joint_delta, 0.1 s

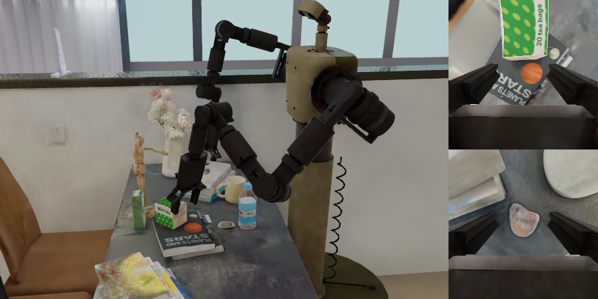R joints 16 92 -85 -93 65 -5 76, 386 -375 26, 18 16 -97, 66 -75 -1, 76. L joints -128 -87 136 -101 -31 109 -11, 489 213 125, 19 -18 -97, -71 -71 0, 76. Camera 492 1494 791, -10 -93 -34, -99 10 0

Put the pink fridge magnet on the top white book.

R500500500500500500498501 L505503500498501499500501
